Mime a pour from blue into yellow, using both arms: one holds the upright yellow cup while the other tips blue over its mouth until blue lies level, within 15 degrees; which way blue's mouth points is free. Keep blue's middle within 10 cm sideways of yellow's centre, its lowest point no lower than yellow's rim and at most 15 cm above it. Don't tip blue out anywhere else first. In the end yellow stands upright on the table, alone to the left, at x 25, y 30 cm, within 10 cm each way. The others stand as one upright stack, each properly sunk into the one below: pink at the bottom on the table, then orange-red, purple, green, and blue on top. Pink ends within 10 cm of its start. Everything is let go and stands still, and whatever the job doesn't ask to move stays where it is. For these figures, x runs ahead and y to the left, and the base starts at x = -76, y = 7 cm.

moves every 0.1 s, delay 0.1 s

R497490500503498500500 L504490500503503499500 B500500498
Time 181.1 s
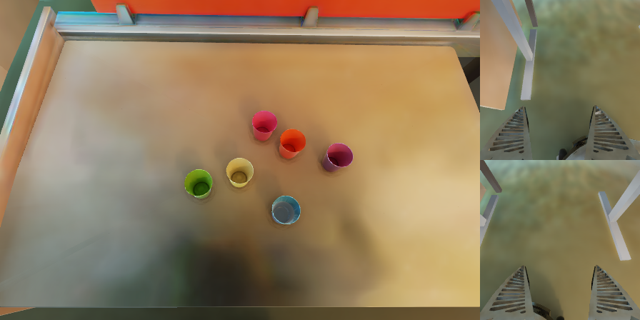C569 R560742202500585552600501499119e549638081 L446745196498588548600503500119e435638078 E500536

R493481500507496501500 L509481500507505498500
R489471500510493501500 L513470499511508498500
R487465498512492501500 L517463498512510497500
R486460498513492502500 L517459497513510497500
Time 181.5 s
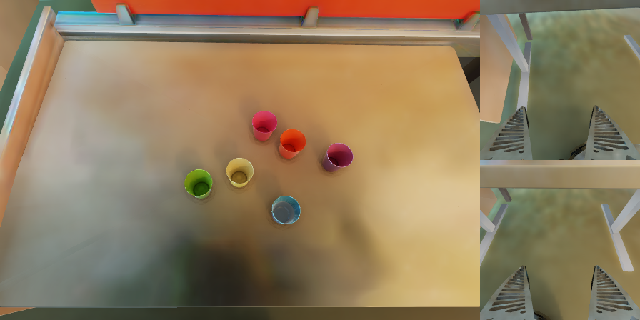C569 R557732203495579561600502505119e552637073 L450735197505581558600501492119e431636071 E500536

R484459496512492502500 L517457497513510497500
R484457496512492502500 L518456496513511496500
R484455497512491502500 L517453497513510496500
R486454497512492502500 L515452500512509497500
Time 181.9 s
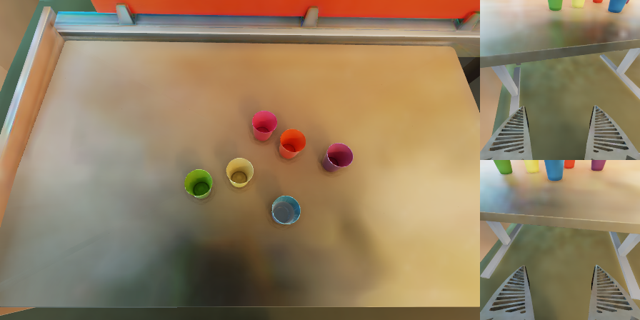C569 R552714203486566574598502517119e557634060 L457716197518568571597498477119e424630059 E500536

R489453498511493501500 L516452504511509498500
R489455503509494501500 L514453513510508498500
R491456510508495501500 L513454520508507498500
R493459523506497501500 L511457524507505498500
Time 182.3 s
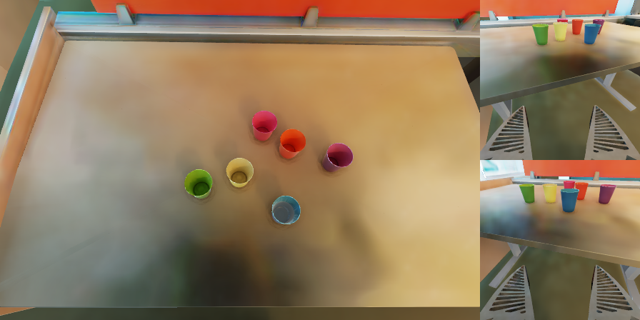C569 R547696204477555581596500527119e561631053 L463697201529556578594499465119e419626055 E500536

R494462533505497501500 L509460525505503499500
R495464542503498501500 L507465523503502499500
R496466545 L507467522
R495466547 L505469521
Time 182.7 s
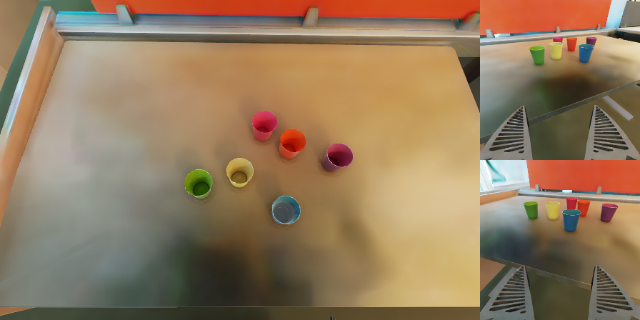C569 R545682217475551582596500530119e563635063 L467682210533551579592500462119e418628060 E500536

R493466547 L506468521
R494467546 L506468521
R494468546 L506467521
R495468546 L505467520
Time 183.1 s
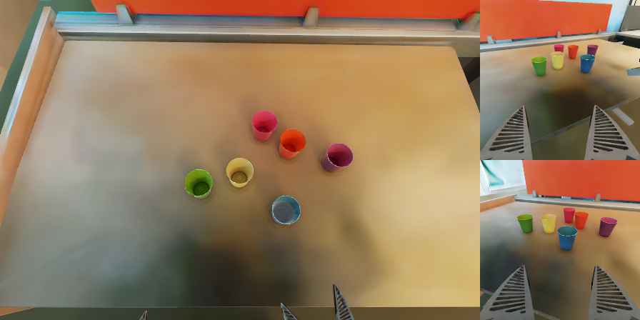C569 R544670235475550583596499529119e563639083 L468670218533551580592500462119e417631070 E500536

R495467546 L505467520
R496470540 L504471518
R496474535 L503474516
R496486520 L503485509
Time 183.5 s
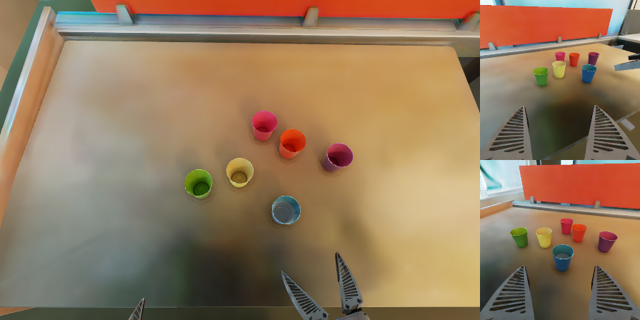C569 R543659252475550583596499529119e563638102 L469659225533551580592500462119e417633080 E500536

R496494507 L502494504
R496500499 L502499500
R496501498
R496500499 L502500499
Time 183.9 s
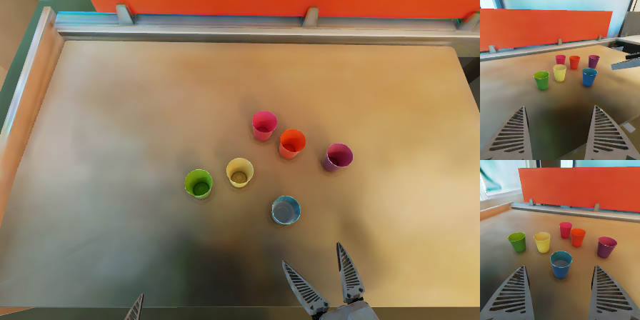C569 R543656255475550583596499529119e562637108 L469656227533550580592500462119e417634084 E500536

R497500499 L502500499
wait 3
B505500500
B510500500
B515499500
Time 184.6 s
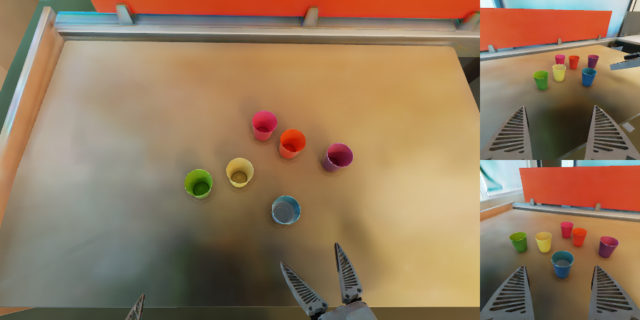C569 R542657255474550583595500530119e562637108 L470657227533551580592500461119e417634084 E500536

B519499500
B521499500
B522499500
B522499500
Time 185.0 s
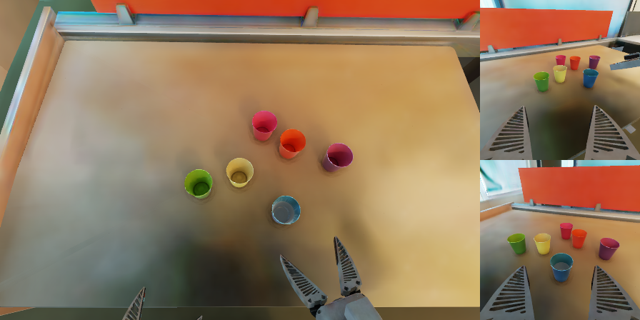C569 R542656259474550583595500530119e562637112 L470657231533551580592500461119e417634088 E500536

B522498500
B522498500
B522498500
B522498500
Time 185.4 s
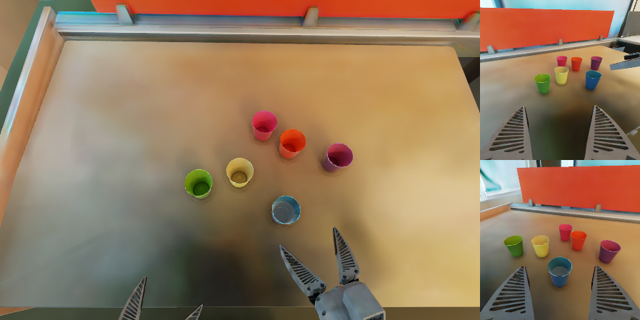C569 R542656264474550583595500530119e562637117 L470656236533551580592500461119e417634093 E500536

B522498500
B522497500
B522497500
B522497500
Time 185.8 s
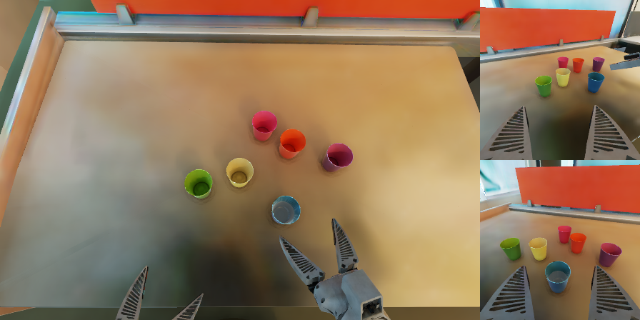C569 R542656270474550583595500530119e562637122 L470656242533551580592500461119e418634099 E500536

B522497500
B522497500
B522497500
B522497500
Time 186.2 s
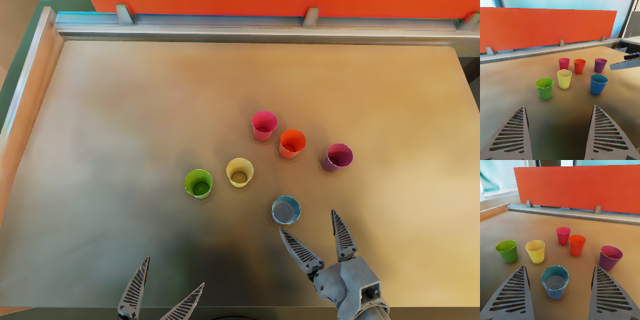C569 R543656275474550583595500530119e563637128 L470656247533551580592500461119e418634104 E500536

B522498500
B522498500
B522498500
B522497500
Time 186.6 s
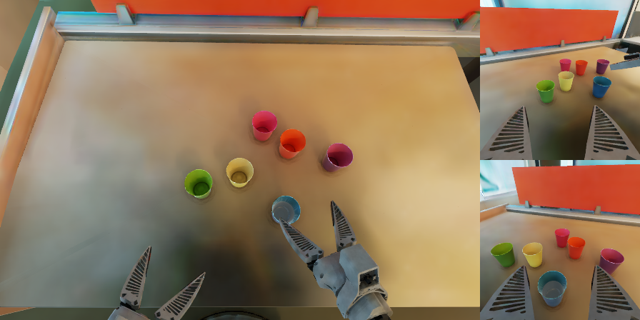C569 R543656279474550583595500530119e563637132 L470656251533551580592500461119e418634108 E500536

B522497500
B522497500
B522497500
B521497500
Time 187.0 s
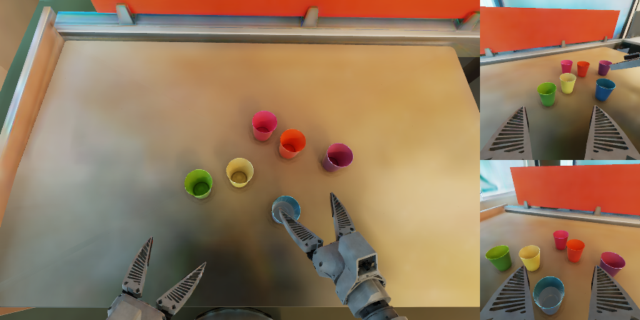C569 R543656284474550583595500530119e563637137 L470656256533551580592500461119e418634113 E500536

B521497500
B521497500
B522497500
B522498500
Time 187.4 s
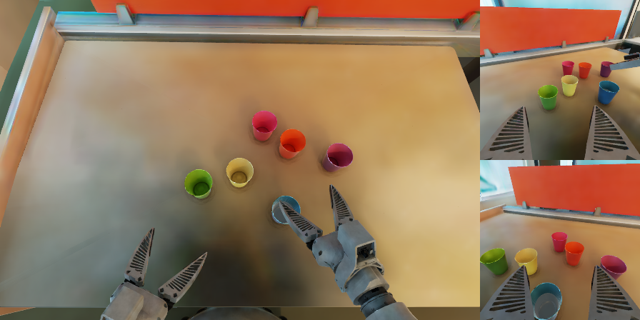C569 R543656289474550583595500530119e563637142 L471656261533551580592500461119e418634118 E500536

B522498500
B522498500
B522497500
B522497500
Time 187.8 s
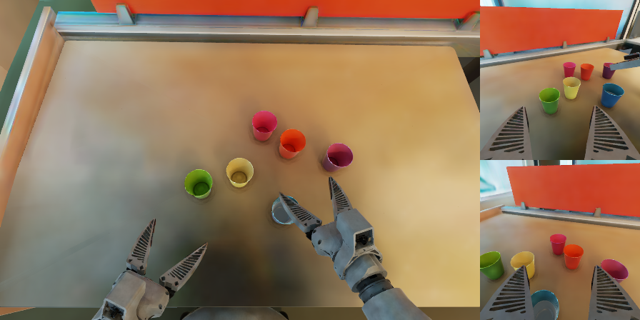C569 R543656295474550583595500530119e564637148 L471656267533551580592500461119e419634124 E500536

B522497500
B522497500
B522497500
B522497500
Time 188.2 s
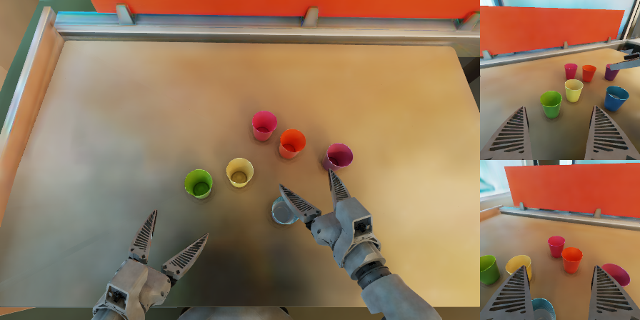C569 R544656299474550583595500530119e564637152 L471656272533551580592500461119e419634128 E500536

B522497500
B522497500
B522498500
B522498500
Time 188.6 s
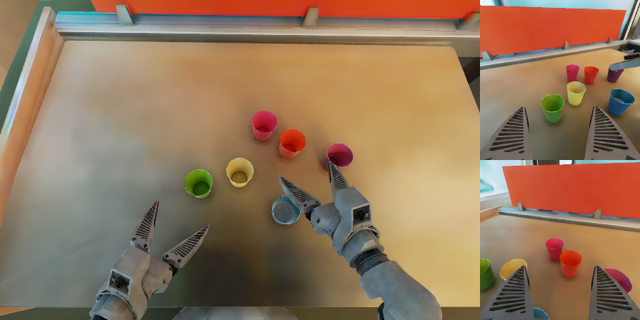C569 R544656305474550583595500530119e564637157 L471656277533551580592500461119e419634134 E500536

B522498500
B522497500
B522497500
B522497500
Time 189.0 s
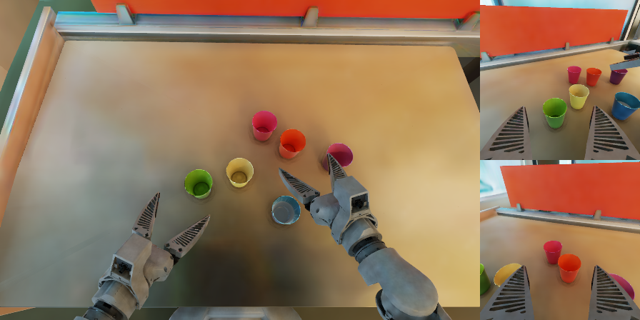C569 R544656310474550583595500530119e564637162 L471656282533551580592500461119e419634139 E500536

B522497500
B522497500
B522497500
B522497500
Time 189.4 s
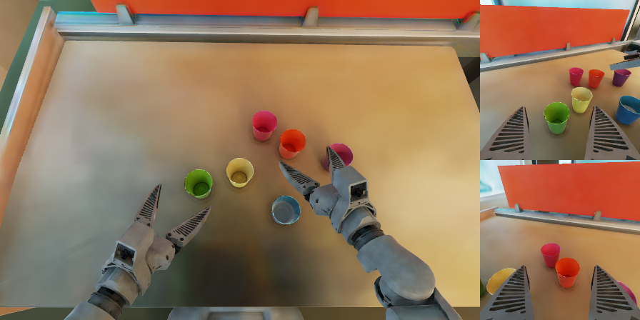C569 R544656315474550583595500530119e564637167 L472656287533551580592500461119e420634144 E500536

B522497500
B522498500
B522498500
B522498500
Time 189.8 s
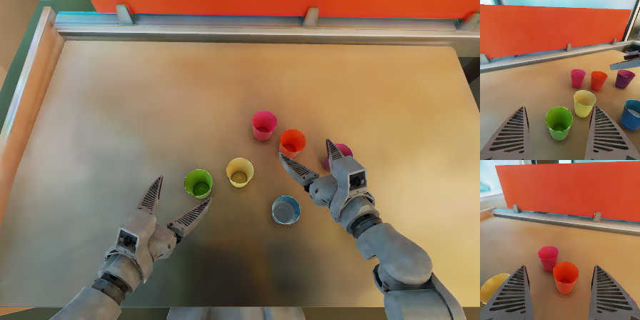C569 R544656320474550583595500530119e565637173 L472656292533551580592500461119e420634149 E500536

B522497500
B522497500
B522497500
B522497500
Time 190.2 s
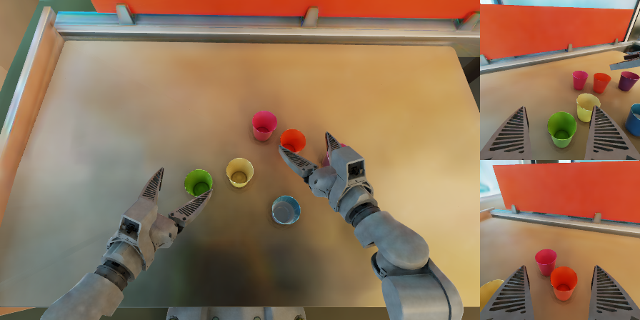C569 R545656325474550583595500530119e565637178 L472656297533551580592500461119e420634154 E500536

B517498500
B512498500
B507498500
hold
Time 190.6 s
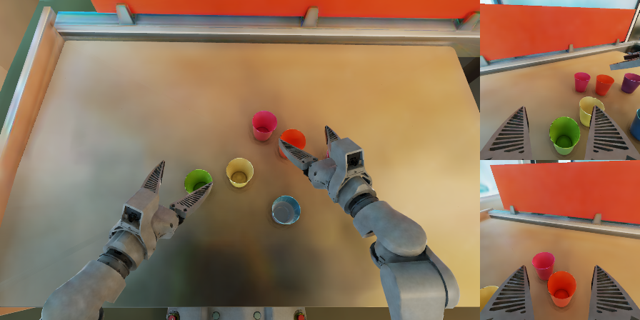C569 R545656329474550583595500530119e565637182 L472656301533551580592500461119e420634158 E500536

hold
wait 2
R500506502500500500487
R500511504500500500487
R500514504501500500495
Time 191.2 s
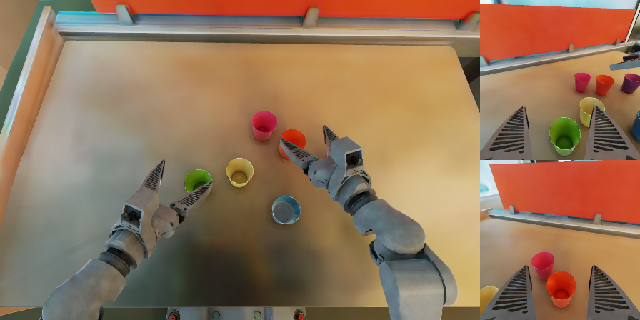C569 R545658330474550583595500530108e565637182 L472656301533551580592500461119e420634158 E500536

R501514505
R501515504
R501515505
R502509504
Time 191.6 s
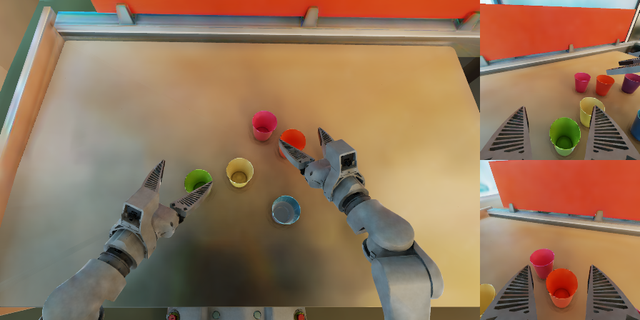C569 R544664331473549583595500531105e565638181 L472656301533551580592500461119e420634158 E500536

R503509504
R502511505
R501514505
R501514505
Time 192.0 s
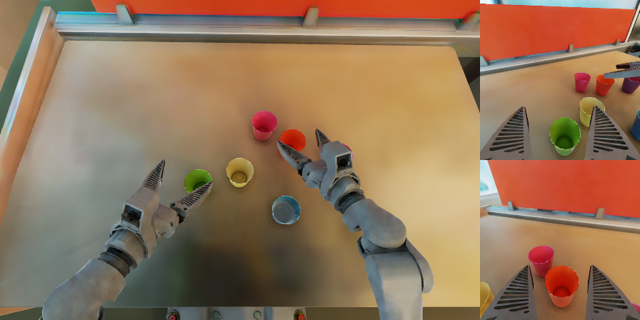C569 R544668332473549583595500530105e564638180 L472656301533551580592500461119e420634158 E500536

R502513504
R502511504
R502510504
R502508504
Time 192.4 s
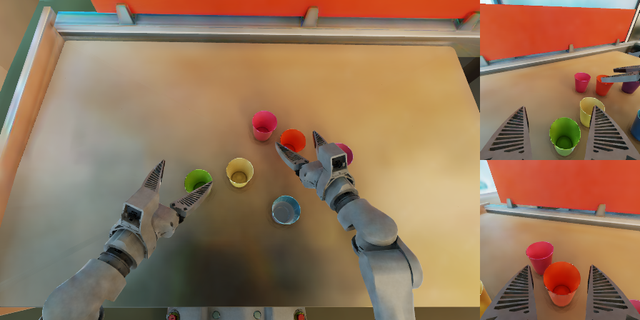C569 R544673334473549583595501530105e564638180 L472656301533551580592500461119e420634158 E500536

R502507504
R501506504
R501505505
R502504505
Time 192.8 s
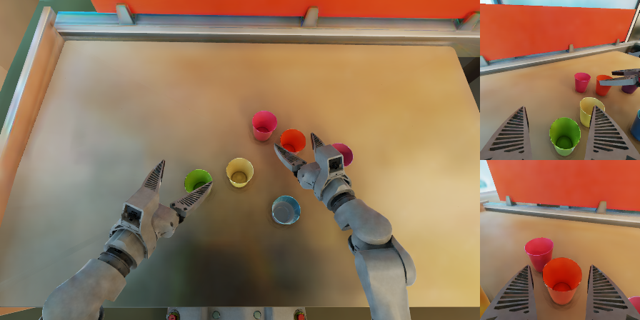C569 R543677334473550583595501530105e563638180 L472656301533551580592500461119e420634158 E500536

R502503504
R502502504
R502502504
R502502504
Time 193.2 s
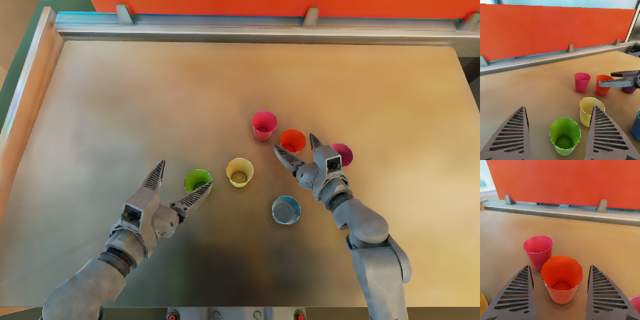C569 R543679335473550583595501530105e563638181 L472656301533551580592500461119e420634158 E500536

R502501504
R502501504
R501501504
R501501503
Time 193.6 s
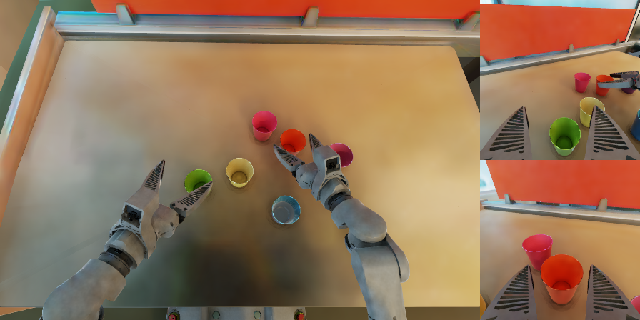C569 R543680335473550583595501530105e563638181 L472656301533551580592500461119e420634158 E500536

R502500503
R502500503
R502501503
R502501504
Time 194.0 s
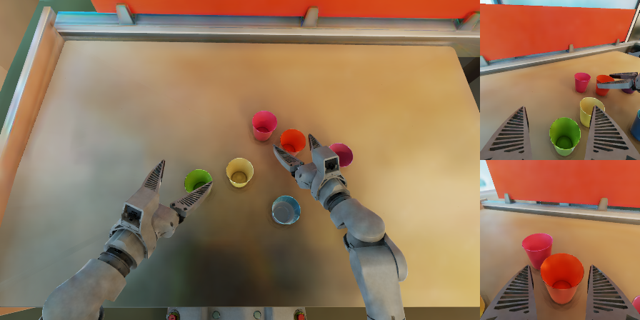C569 R543682335473550583595501530105e563638181 L472656301533551580592500461119e420634158 E500536

R502500504
R502500503
R502500503
R502501503
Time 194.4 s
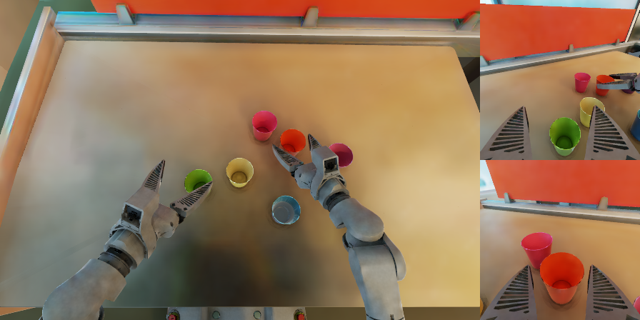C569 R543682336473549583595501530105e563638181 L472656301533551580592500461119e420634158 E500536

R501500503
R502499503
R502498503
R502498503
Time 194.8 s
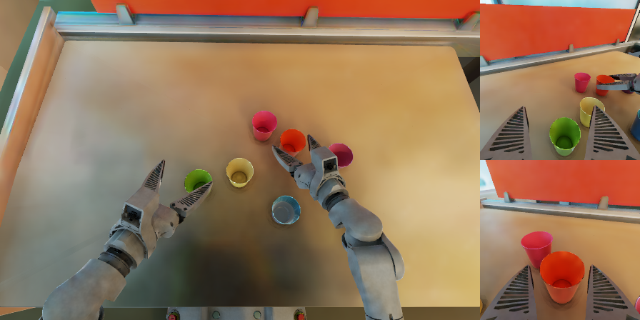C569 R543683336473550583595501530105e562638181 L472656301533551580592500461119e420634158 E500536

R502498503
R502498503
R501498502
hold
hold
